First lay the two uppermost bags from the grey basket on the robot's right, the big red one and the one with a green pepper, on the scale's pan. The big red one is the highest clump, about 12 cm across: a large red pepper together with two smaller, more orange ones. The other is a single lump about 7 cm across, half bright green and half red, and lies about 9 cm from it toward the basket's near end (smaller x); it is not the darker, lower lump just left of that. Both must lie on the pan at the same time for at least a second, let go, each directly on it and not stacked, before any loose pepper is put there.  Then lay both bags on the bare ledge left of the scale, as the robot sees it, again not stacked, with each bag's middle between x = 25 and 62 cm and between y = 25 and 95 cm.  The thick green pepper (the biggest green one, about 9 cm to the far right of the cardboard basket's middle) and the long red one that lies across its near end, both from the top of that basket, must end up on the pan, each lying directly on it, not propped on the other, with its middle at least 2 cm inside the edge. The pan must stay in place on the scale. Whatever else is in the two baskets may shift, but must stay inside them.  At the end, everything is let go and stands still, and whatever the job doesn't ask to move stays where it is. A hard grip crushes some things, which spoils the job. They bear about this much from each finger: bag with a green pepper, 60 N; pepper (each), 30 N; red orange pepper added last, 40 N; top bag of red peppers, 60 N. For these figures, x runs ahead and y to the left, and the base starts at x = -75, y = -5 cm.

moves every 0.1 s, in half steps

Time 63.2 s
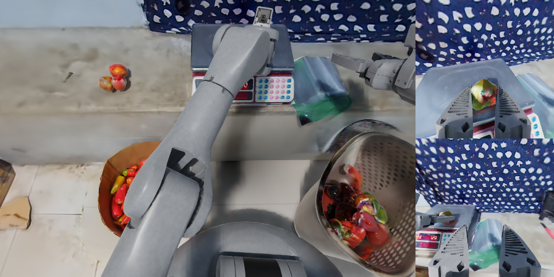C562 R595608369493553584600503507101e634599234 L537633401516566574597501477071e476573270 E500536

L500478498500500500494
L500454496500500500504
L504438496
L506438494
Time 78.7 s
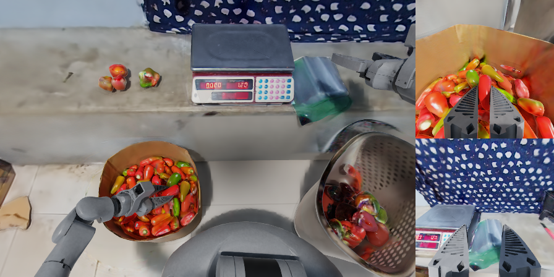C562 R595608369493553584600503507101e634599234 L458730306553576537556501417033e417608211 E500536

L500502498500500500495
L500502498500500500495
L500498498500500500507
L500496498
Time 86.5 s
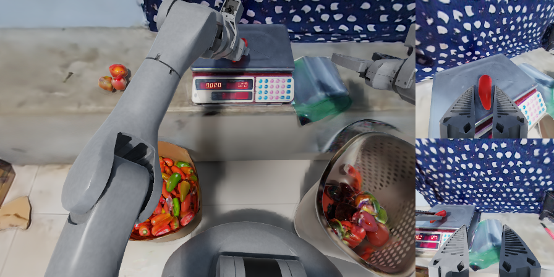C562 R595608369493553584600503507101e634599234 L522630399531570565590500457056e459564270 E500536

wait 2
L489468479502500500500
L478438455506500498500
L469456442506504498500
L462490434502508500500
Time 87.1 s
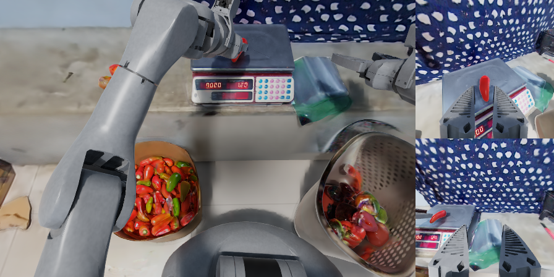C562 R595608369493553584600503507101e634599234 L518620391533566567590500455056e448570266 E500536

L467502444500508500500
L467512446498508502500
L465524440498510502500e434504463
L469526444498510500500e434494461
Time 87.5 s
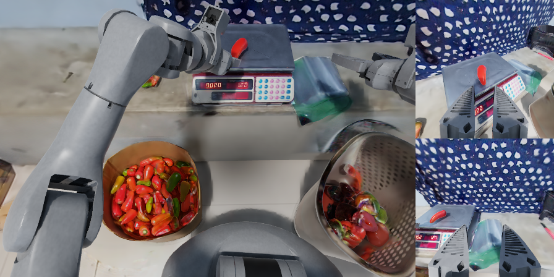C562 R595608369493553584600503507101e634599234 L512622379538567564586500449056e436574259 E500536

L453518454500506502500
L459520446500510502500
L469522446498510500500
L467526450498508500500
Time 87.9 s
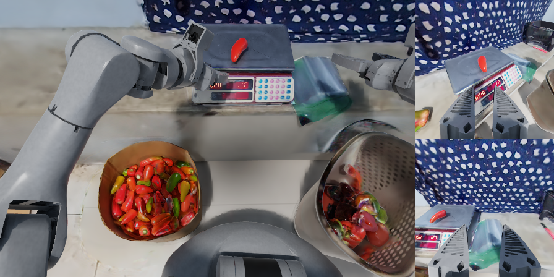C562 R595608369493553584600503507101e634599234 L504626369541568561583501444056e425574251 E500536

L469532446498508500500e451482455
L471532449496508500500e456476458
L462528458498506502500
L466538456496506502500
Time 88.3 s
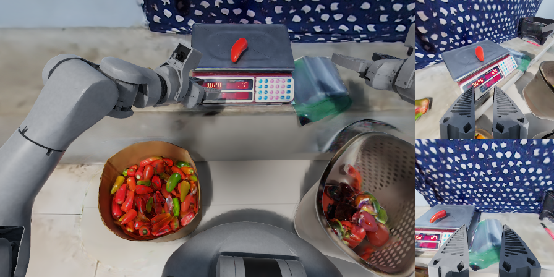C562 R595608369493553584600503507101e634599234 L499632358544570557580499439056e417572243 E500536

L468542458496504502500
L466544462496502502500
L468550460496504502500
L470548464496504502500
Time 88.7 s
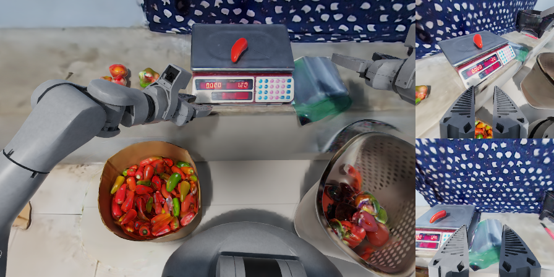C562 R595608369493553584600503507101e634599234 L493641350545572553578498437056e413571236 E500536

L470552468496500504500
L470558468494500504500
L474554469494500504500
L475556473494500504500
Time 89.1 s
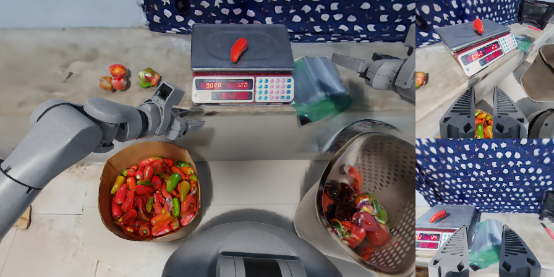C562 R595608369493553584600503507101e634599234 L487651344543575551578498438056e410571232 E500536

L475562473494500504500
L475558475
L473558475496498502500
L472562469
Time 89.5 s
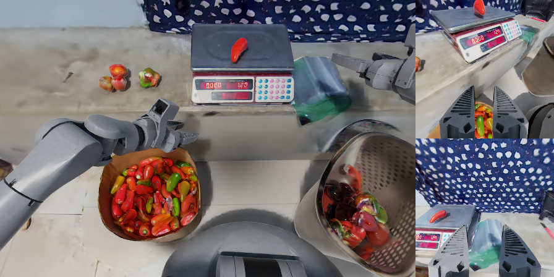C562 R595608369493553584600503507101e634599234 L482662339541577549579497438056e409573229 E500536

L475556473496500502500e495522480
L474558471496500504500e495526478
L476574461
L478564465
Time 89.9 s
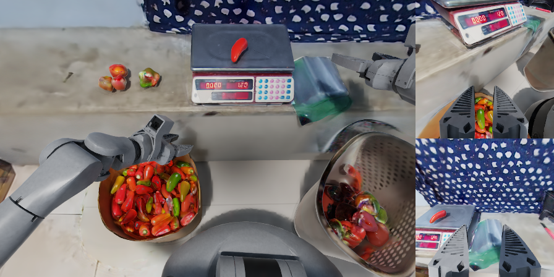C562 R595608369493553584600503507101e634599234 L477673334539579547579497439056e408576225 E500536

L472558469498498502500
L468562468
L470558472
L470558472e496524472
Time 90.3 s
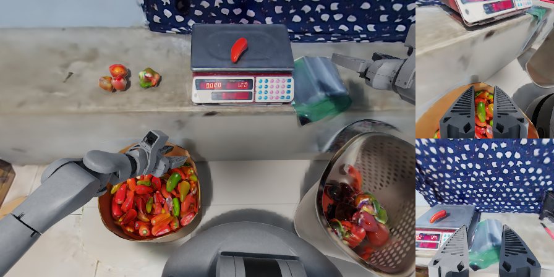C562 R595608369493553584600503507101e634599234 L471683329538579548580498440056e407577221 E500536

L468560470502498500500e496528470
L478572455
L474566461
L468560468502500502500
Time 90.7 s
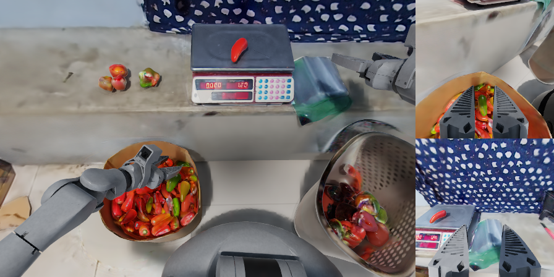C562 R595608369493553584600503507101e634599234 L466695323538579549580498441056e407581216 E500536

L472556467
L470556468502500502500e500528472
L470554472504500500500e500534470
L482564457
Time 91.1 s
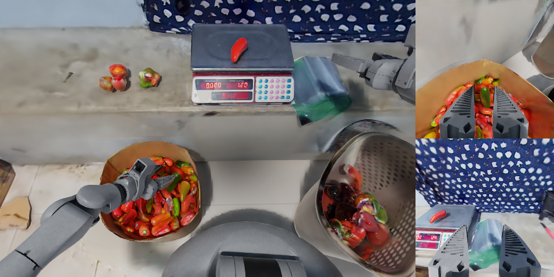C562 R595608369493553584600503507101e634599234 L459705318537578551581500441056e406585212 E500536

L489540473
L491528482
L491526484502500500500
L493524484e503522480
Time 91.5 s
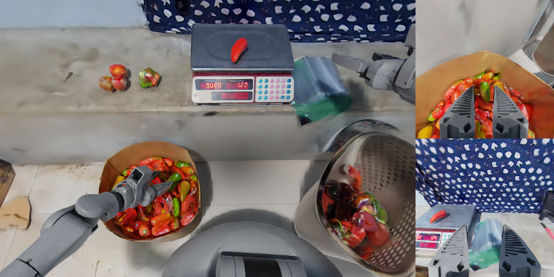C562 R595608369493553584600503507101e634599234 L457710315537577551581500441056e407587211 E500536

L493522486e503524480
L497526480
L497518486
L498510494502500500500
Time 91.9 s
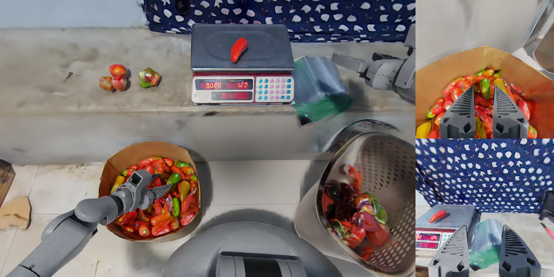C562 R595608369493553584600503507101e634599234 L455714313537577551581500441056e407590208 E500536

L498510494
L496512494
L496512494
L502508494e503514488
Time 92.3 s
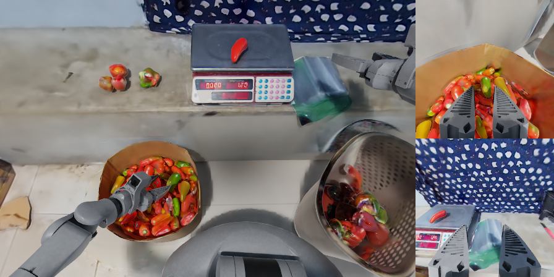C562 R595608369493553584600503507101e634599234 L454715312537577552581501442056e407591208 E500536

L504504496e501512488
L505510490
L504506494
L502504496
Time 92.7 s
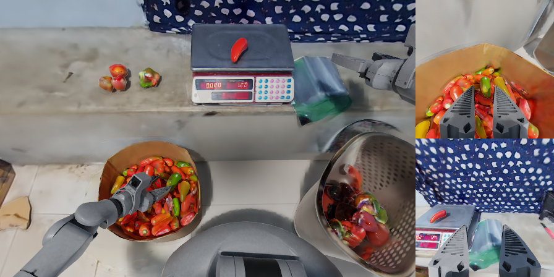C562 R595608369493553584600503507101e634599234 L455715312537577552581500442056e408592207 E500536

hold
hold
L509526512
L517550525
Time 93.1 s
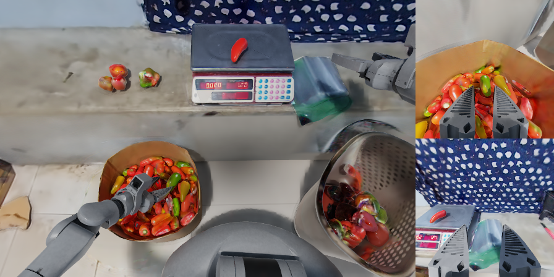C562 R595608369493553584600503507101e634599234 L455720312537578551581501441056e409595208 E500536

L520536529
L522530537
L526542539
L528534539
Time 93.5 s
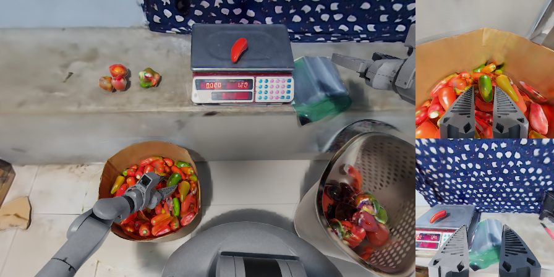C562 R595608369493553584600503507101e634599234 L459730317537578551581500441056e415604212 E500536

L524522537
L513510521504500498495
L509498512504500498495
L504496504502500500495
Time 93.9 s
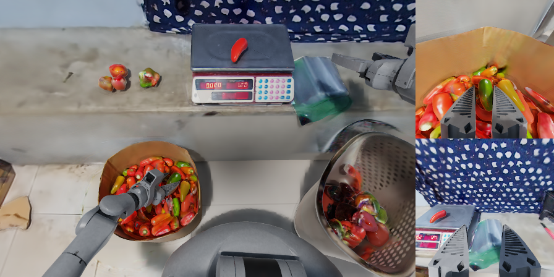C562 R595608369493553584600503507101e634599234 L461732320537577552581501441050e418607215 E500536

L502498502500500500495
L500498502500500500495
L500500502500500500495
L500500502500500500495
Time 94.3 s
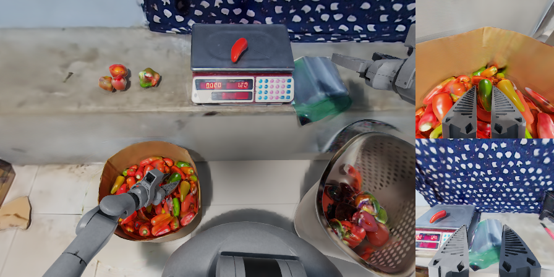C562 R595608369493553584600503507101e634599234 L461732321537577552581501441041e418607215 E500536

L500500500500500500495
L500500500500500500495
L500500500500500500495
L500500500500500500495
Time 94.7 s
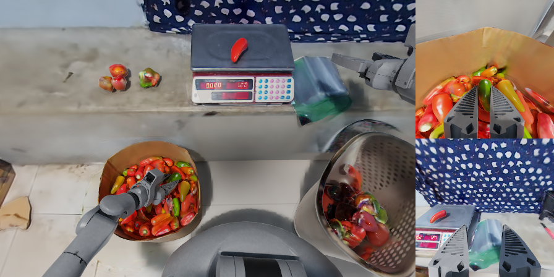C562 R595608369493553584600503507101e634599234 L461731321537577552581501441034e418607215 E500536

L500500500500500500495
L500500500500500500495
L500500500500500500495
L500498500500500500507
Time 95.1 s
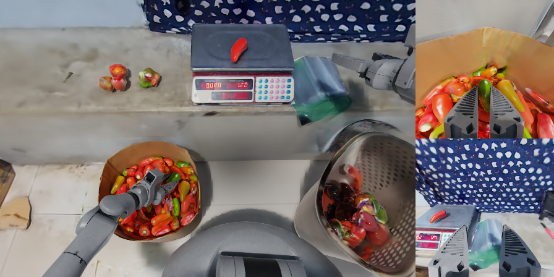C562 R595608369493553584600503507101e634599234 L461731321537577552581501441033e418607215 E500536

L500494500
L500488500
L498486500
L498470496
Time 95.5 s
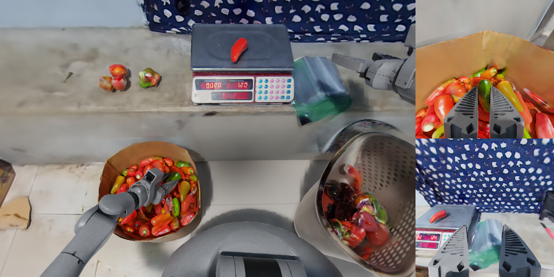C562 R595608369493553584600503507101e634599234 L461729321537577552581501441033e416605214 E500536

L496454494
L493452490
L493454486
L497474490
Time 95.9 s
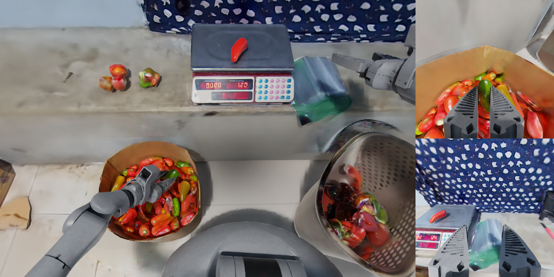C562 R595608369493553584600503507101e634599234 L460719320537576553581501441033e412600211 E500536

L500496492e497500490
L502502496
L506504494
L504502496
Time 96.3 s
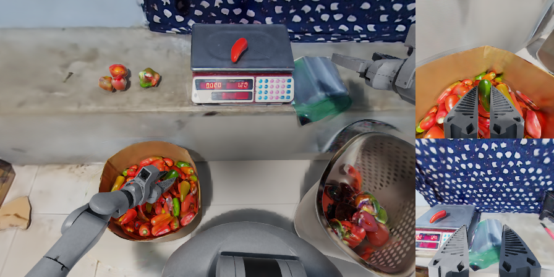C562 R595608369493553584600503507101e634599234 L460719319537577552581501441033e412600210 E500536

hold
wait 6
L506460508
L513420515500498498500
L515402519500496498500
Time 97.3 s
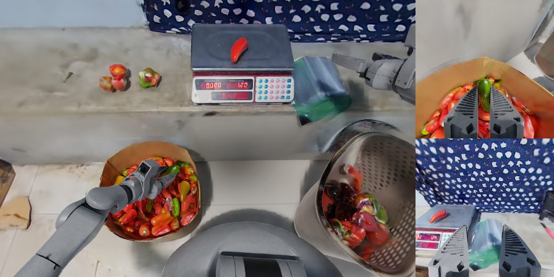C562 R595608369493553584600503507101e634599234 L462708322538576553582500442033e410595210 E500536

L515408513500496498500
L515408513500496498500
L515410511500496498500
L517408513500496500500e491482490
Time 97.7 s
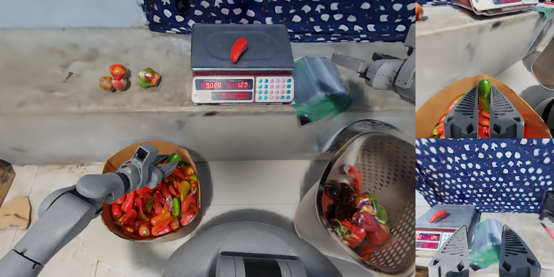C562 R595608369493553584600503507101e634599234 L465690325537575555583499445033e406588209 E500536

L517408515500496500500e496492494
L527414517498496496500
L525410525500496496500
L524402537504496496500
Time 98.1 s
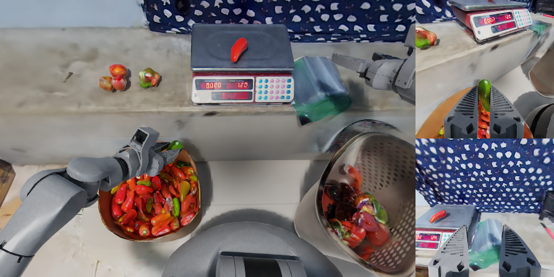C562 R595608369493553584600503507101e634599234 L469670330536575556585498448033e406586210 E500536

L526404539504496496500
L526404545504496496500
L527400553506498496500
L531404556506498496500
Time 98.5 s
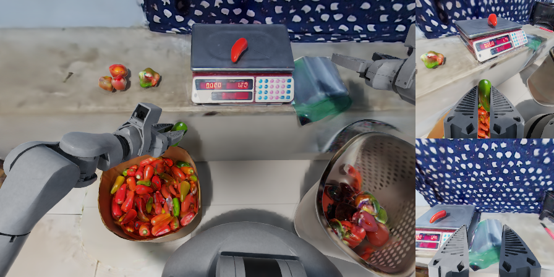C562 R595608369493553584600503507101e634599234 L474652338537573558586497449033e408585217 E500536

L529408561506496496500
L534410566508496496500
L534412570508498494500e517472559
L536416572508498494500e517462561
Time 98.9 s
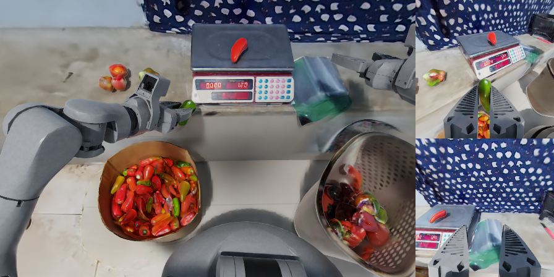C562 R595608369493553584600503507101e634599234 L481638350537570561587497451033e412584228 E500536

L525408585510494495500
L533416586510496495500
L539428584508496496500e534464568
L532440578506494498500e533458562
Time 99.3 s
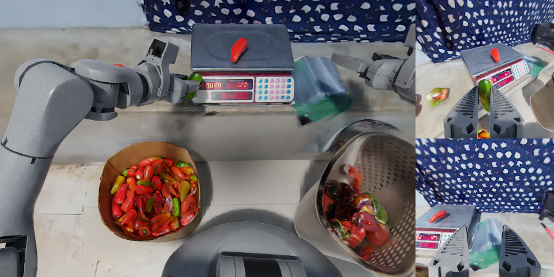C562 R595608369493553584600503507101e634599234 L487627365536567565588498453033e418578241 E500536

L528438577506494498500
L528452565504496498500
L524468565502494500500
L526482569500494500500
